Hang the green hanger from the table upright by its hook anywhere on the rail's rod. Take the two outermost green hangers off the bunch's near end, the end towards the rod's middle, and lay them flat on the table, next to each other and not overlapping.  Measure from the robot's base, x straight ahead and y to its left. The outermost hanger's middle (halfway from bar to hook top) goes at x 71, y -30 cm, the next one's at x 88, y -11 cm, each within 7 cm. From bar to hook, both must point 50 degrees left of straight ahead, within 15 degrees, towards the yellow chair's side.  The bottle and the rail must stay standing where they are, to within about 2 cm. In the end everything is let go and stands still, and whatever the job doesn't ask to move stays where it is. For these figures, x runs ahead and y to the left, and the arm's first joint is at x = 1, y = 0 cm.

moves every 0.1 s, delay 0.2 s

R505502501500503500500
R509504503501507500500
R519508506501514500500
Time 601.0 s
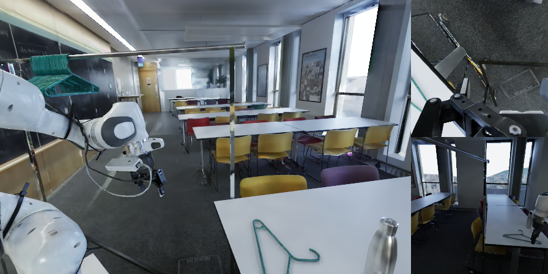C515 R449598413518598499413516547087e382505312

R529511509502520500500
R543516513502529500491
R554519518503536500491
R564522523503543501490
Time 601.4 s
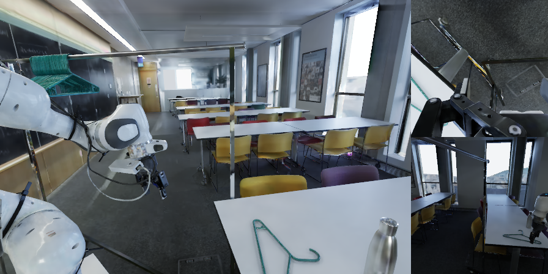C515 R453601414517598498420515558086e383503317

R570525526503547501500
R574528528502550502493
R575530530502551502500
R576530531503551502493
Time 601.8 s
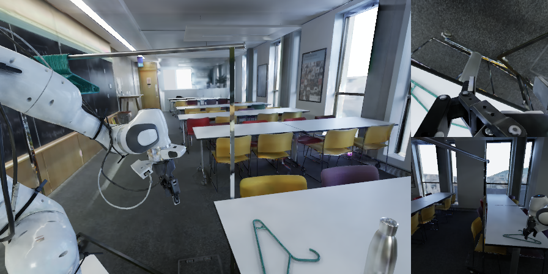C515 R469606418516599496451511587073e390497333

R576531532504551501495
R577530531504551501493
R577530531504551501500
R577530531504551501493
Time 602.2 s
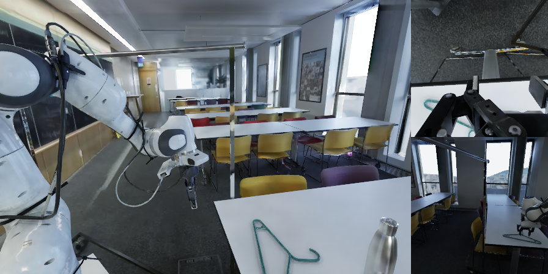C515 R488614424511599493500507600065e409495350

R577530530504551501495
R577531528504551501492
R576531526503550501495
R573532524503548501493
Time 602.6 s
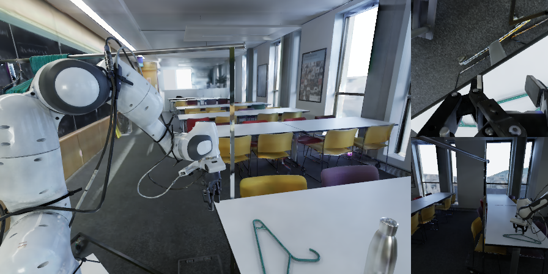C515 R508622431506600493549503587056e429500361

R570532524502546501500
R564533523502543502493
R560534524502542502500
R555536524502539502493
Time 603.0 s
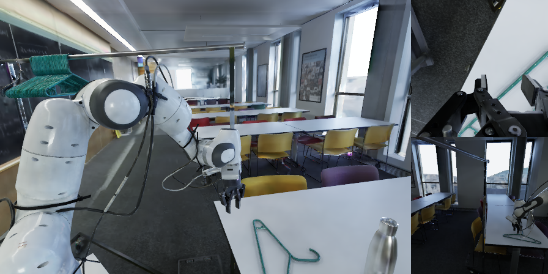C515 R526630436504600496581499559048e445508368

R551537524502537502495
R546540522502532502493
R542543520502529502500
R534543517502523502500
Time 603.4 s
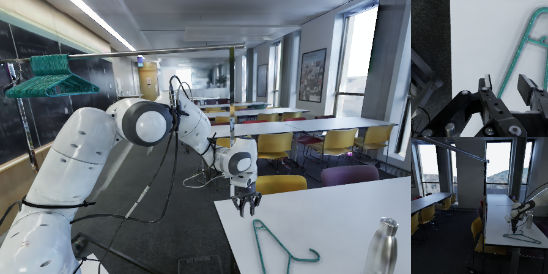C515 R543642440502600498598499519038e458522376

R527542515502518502500
R519534512501512501500
R514525511501507500500
R511513510501504500500
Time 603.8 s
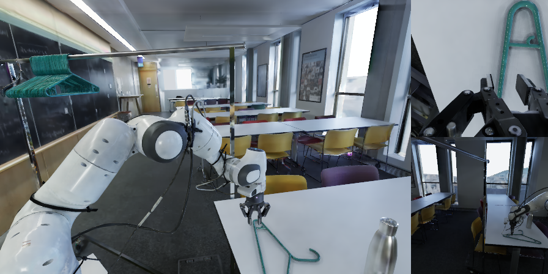C515 R551653443500600499600500499035e465533381

R509504509501503499500
R508499508501503499500
R507497507
R506498506
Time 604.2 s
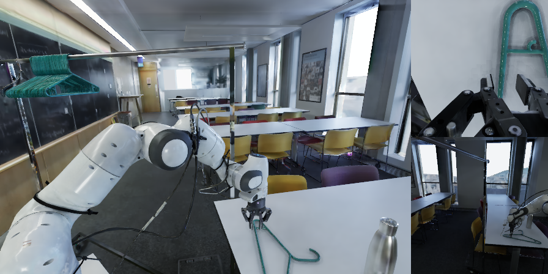C515 R553660444499600499600501494035e467538383

R505498505
R504499504
R502500503
hold
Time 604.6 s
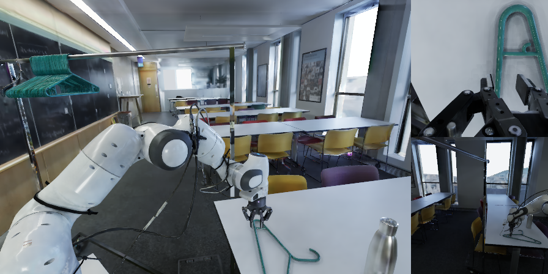C515 R554660445500600499600500493035e467539383

hold
hold
R499500498
R499499498
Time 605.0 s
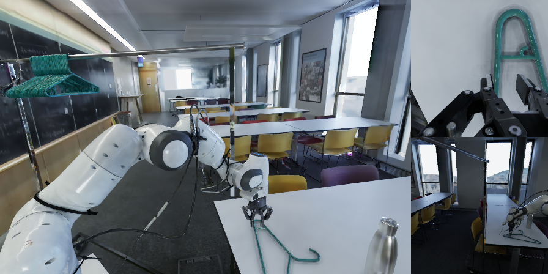C515 R555660446500600500600500492035e467540384

hold
hold
R498502500
R498505500
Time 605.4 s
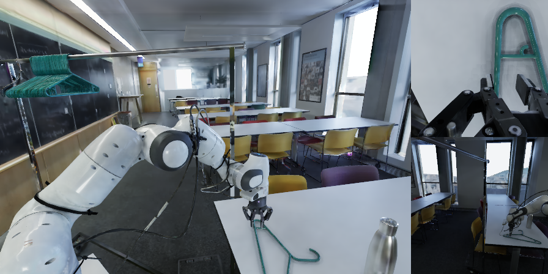C515 R554660446500600499600500492035e468540384

R498506500
R497508501
R497510502
R497509502
R498510502
R500510502
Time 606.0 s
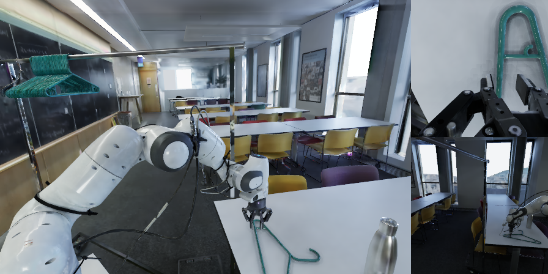C515 R553662445499600499600501492035e468541384

R501510503
R502511503
R503511504
R504510504
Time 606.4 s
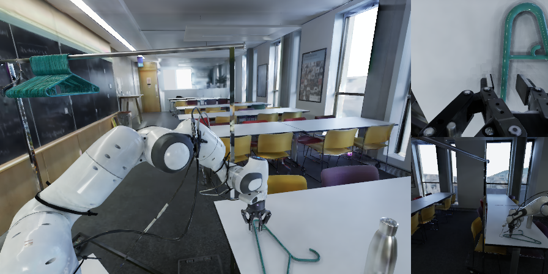C515 R552664445498600498600502492035e468541385

R504509504
R505509504502500498500
R505508504502500498500
R505508504502500497500
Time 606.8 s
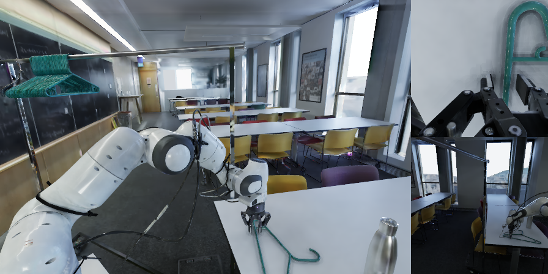C515 R552667445497600498600502492035e468543385

R500500500500500500500
R500500500
hold
hold
hold
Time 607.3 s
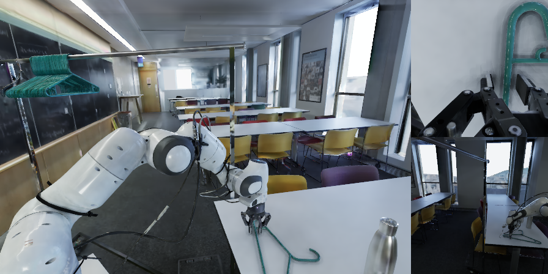C515 R552667445497600498600503492035e469543385

R500500500500500500464
R500500500500500500464
R500500500500500500468
R500500500500500500478
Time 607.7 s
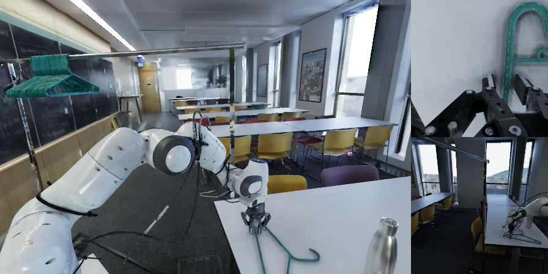C515 R552667445497600498600503492027e469543385

R499500500500500500487
R499500500500500500491
R499493500500500500492
R499486500500500500492
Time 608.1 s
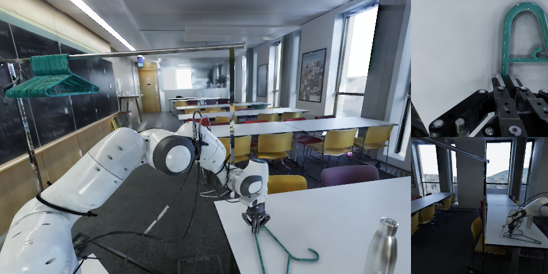C515 R552667445497600498600503492008e468543385

R498467500
R496448500501499499492
R485433501503496499492
R474426500506494498492
R453427499509489498492
R435432498512485497492
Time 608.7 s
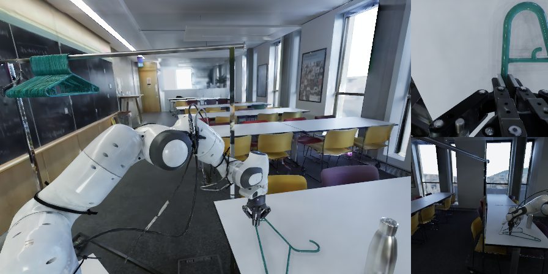C515 R553656448499600500600501492008e466538384

R420432500517481496492
R411430499519478494492
R407427496521476493492
R406425493521476491492
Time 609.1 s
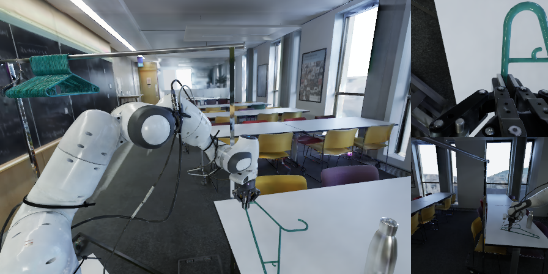C515 R540637453499599513600501505008e455521377

R408426492521475489492
R410428491521476488492
R414431492521476487492
R418434493521476486492
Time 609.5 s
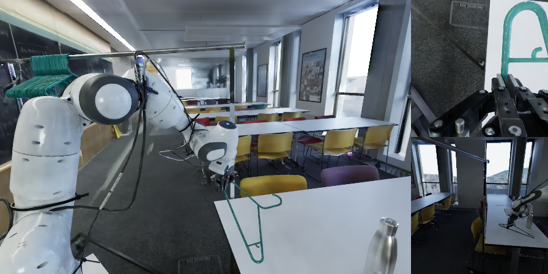C515 R518618459496594534597495524008e440505367

R422436496522475485492
R423438499522474486491
R425440504523473487492
R428442507524473487492
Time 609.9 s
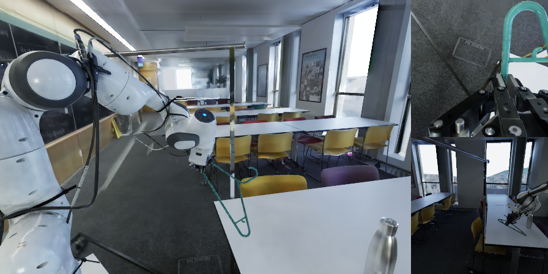C515 R491593465491581559586476545008e415496355

R433445511526472487491
R437448515527472487492
R444453521528471487492
R451457526530470487492
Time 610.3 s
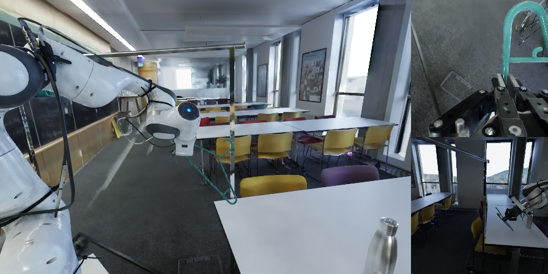C515 R468573472478563575568455558008e402495346

R462464535531468487491
R473468544533467487491
R486476554534467487491
R496482562534467488491
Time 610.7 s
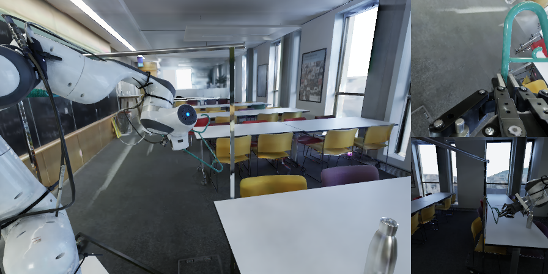C515 R452559479461543581547433558008e401495343

R501484566533467488491
R503483568532468489491
R502476567530470490491
R501470564528471490491
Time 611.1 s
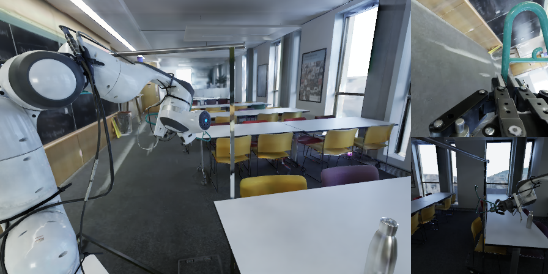C515 R444546495434518573519410539008e418497358

R500465556524475491491
R499462548520479491491
R500464537514484492491
R501466529510488492492
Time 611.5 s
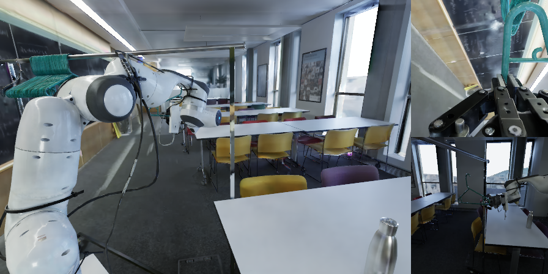C515 R442535511417503556506401514008e434507376

R503475520506492493492
R504481514503495495492
R505492509500497497492
R505500506498498497492
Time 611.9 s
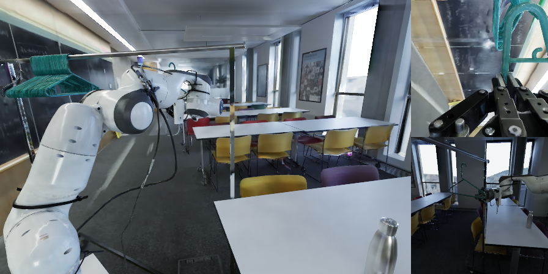C515 R441524519411500546501400502008e441515385

R505505504497499498492
R505507503497500498492
R504507502497500498492
R503506501497500498492
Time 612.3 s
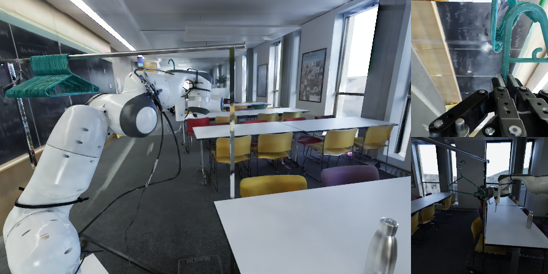C515 R441521521410500544500400499008e442518387

R503504501497500498492
R503502501
R503501500
R503500500
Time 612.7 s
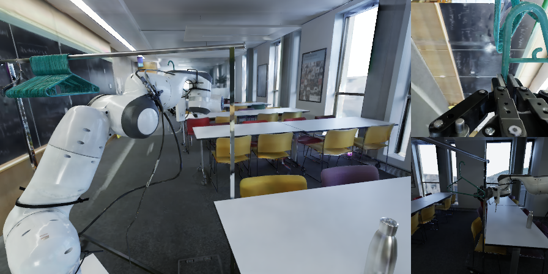C515 R441522521410502543498400501008e443519388

R503495504
R504489508501500501492
R505479515
R506472520501499501492
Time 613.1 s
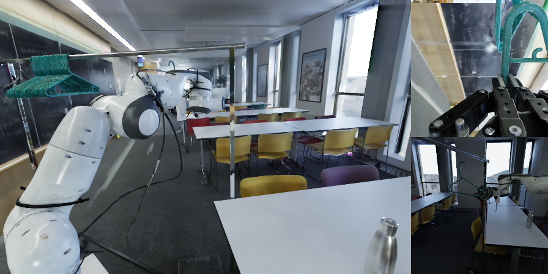C515 R442522521410503543498400502008e444520388

R506466521
R504463520501498500492
R501461516
R498460511
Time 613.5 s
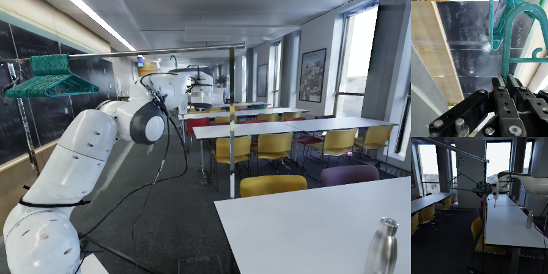C515 R444515524410501543499400502008e446523391

R495460505
R492461500
R489470493
R487483492
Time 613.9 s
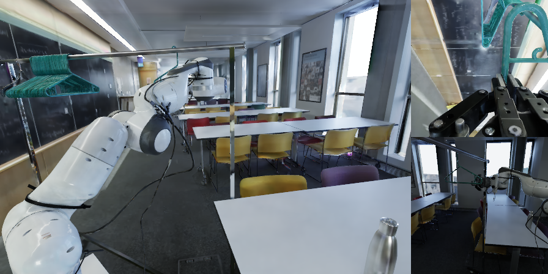C515 R446502527410501544500400502008e448533398

R483489485e490463478
R479496477
R476499467
R474507463
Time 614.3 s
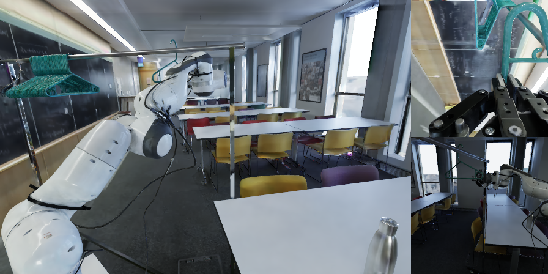C515 R445494525410500543500400501008e448535399

R474513461
R477521467
R481526473
R485528480
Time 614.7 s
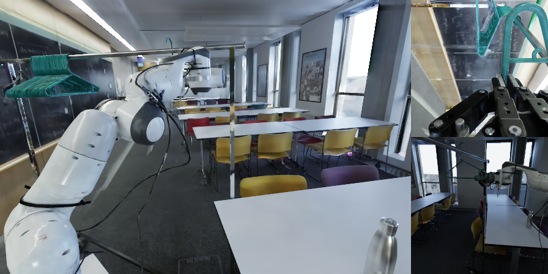C515 R441494518409503541498400502008e445522390

R488527485502501502492
R491523488502501502492
R492519490503501502492
R494515490
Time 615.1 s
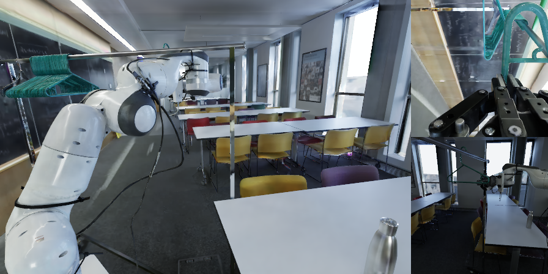C515 R439500515409504541497400503008e442516384

R494512491
R495509492
R495506493
R495505493
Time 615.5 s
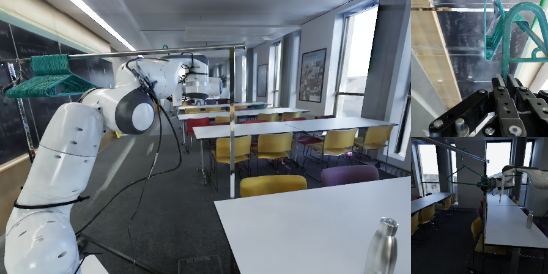C515 R438504514409502541498400501008e441514383

R495504494
R496506495
R497508497
R498509500
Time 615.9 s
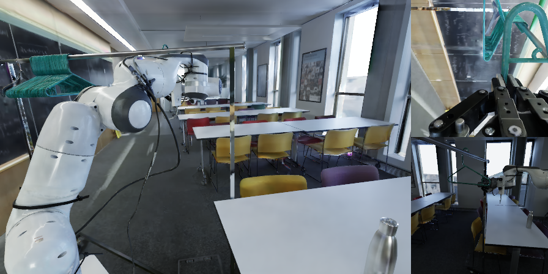C515 R437503513409502541498400500008e440513382

R500507502
R500504503
R501501503
R501499503
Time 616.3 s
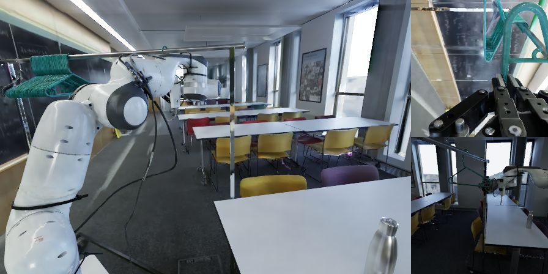C515 R437505511409501542499400500008e439511380

R501498503
R501498503
R501498503
R501498502
R501498502
R501498503
R501499503
R500500502
R500501502
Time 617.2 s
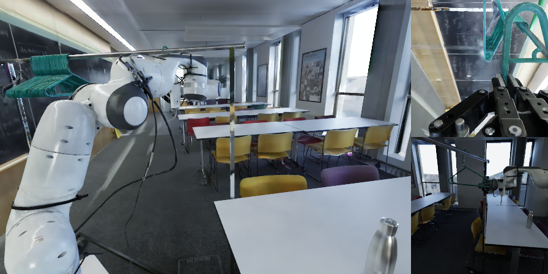C515 R437505511409501542499400500008e439511380

R500502502
R500501502
hold
hold
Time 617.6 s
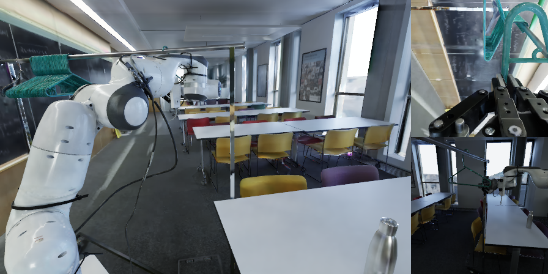C515 R437505512409501542499400500008e439511380

hold
hold
hold
R500500499499500500523
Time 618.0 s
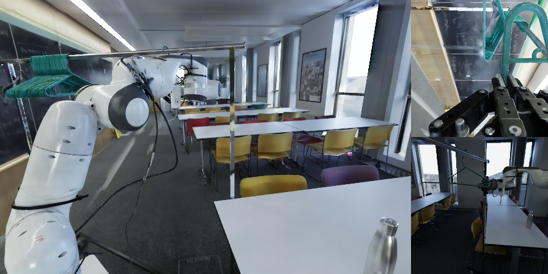C515 R437505512409501542499400500008e439512381

R500501499499500500523
R500501499499500500522
R500501499499500500513
R506501496
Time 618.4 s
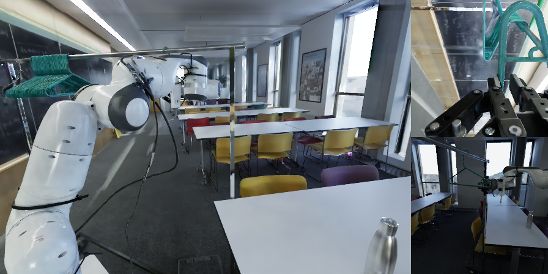C515 R437505512409501542499400500023e439512381

R513501493
R523503487
R531505481
R525512478
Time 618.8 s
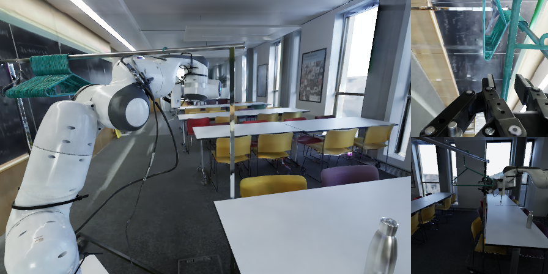C515 R438505512409501542500400501031e440512381

R514518477500497500500
R492531478500496499500
R472543478501495499500
R450555475501495499500
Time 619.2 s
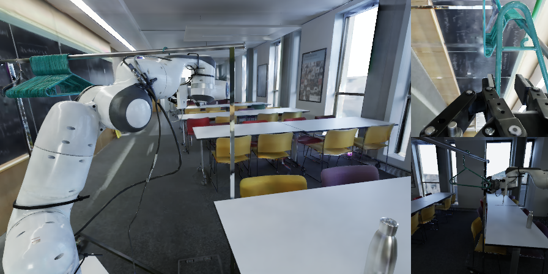C515 R445506508410500543500400501031e441512379

R433562470501494499500
R417560465501495498500
R408557462501495497500
R402547461501496497500
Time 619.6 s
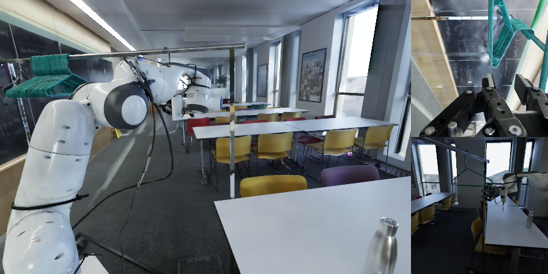C515 R434520505407499537502400501031e438509378

R399538462501498497500
R398526464501499497500
R397517466502499498500
R398507468502499498500
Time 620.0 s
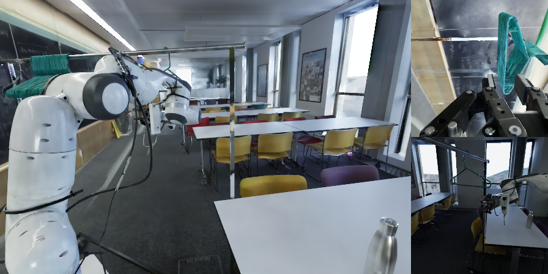C515 R406532498404499528501400502031e427503373

R399501469502499498500
R402494476502500497500
R404490482502500497500
R410486494502500498500
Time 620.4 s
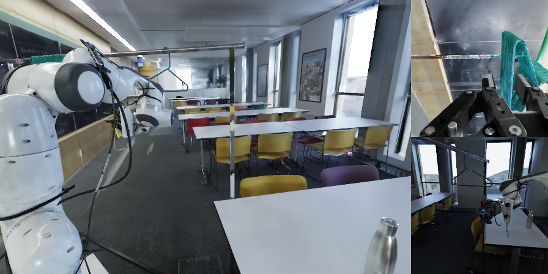C515 R378533492403499523502400502031e416499366

R415484504501499498500
R425481518
R432477531499499500500
R441473545
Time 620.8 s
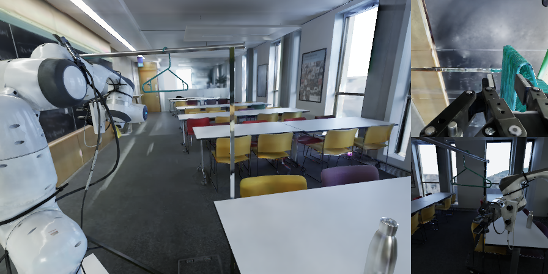C515 R344527490402501519499400500031e407497362

R448473555500498502500
R456477563500498502500
R462478569500497502500
R467479572500498502500
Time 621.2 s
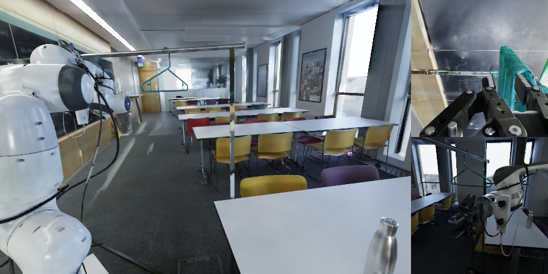C515 R324518499402502519497400500031e407500370

R470480573500498502500
R476483565
R480486558
R485490547
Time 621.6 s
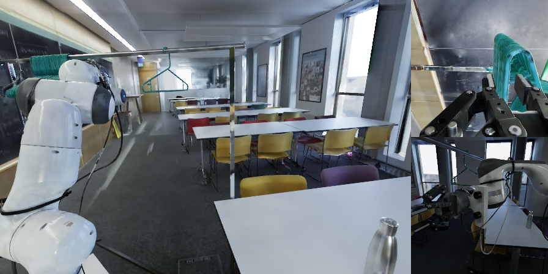C515 R314510516402502518498400500031e408510389

R488492538
R491495525
R494498515
R495500508
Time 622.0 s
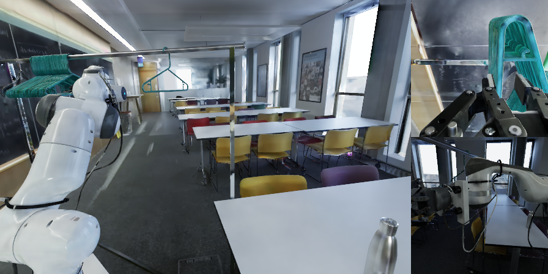C515 R310507528401501517499400501031e405522403

R496502503
R496503501
R496504500
R496504499
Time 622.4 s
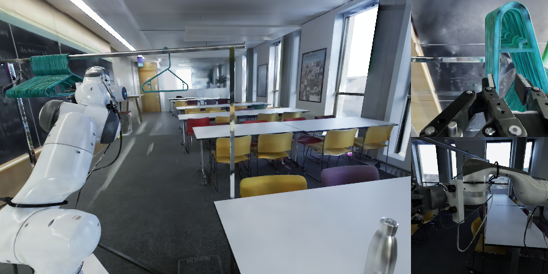C515 R310505531402499518501400501031e403526406

R497504499
R499503499
R501502499
R502501499
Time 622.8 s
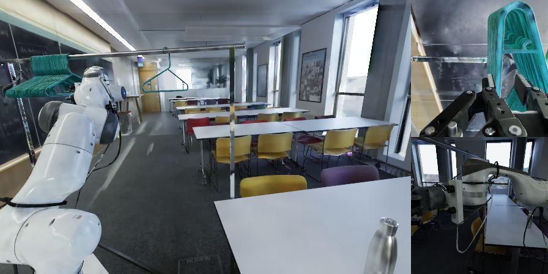C515 R308506531402501517499400500031e402527406

R501500498
R501499498
R501499498
hold
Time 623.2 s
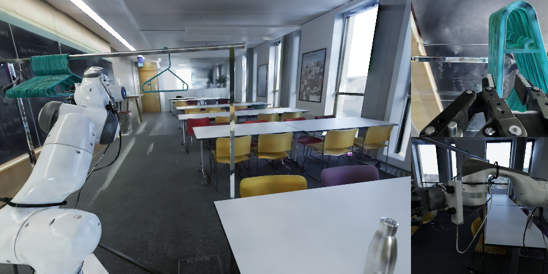C515 R308507531401501517499400500031e402527407

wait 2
R498501497
R495501494
R490501494
R486502494
R483502495
R482502497
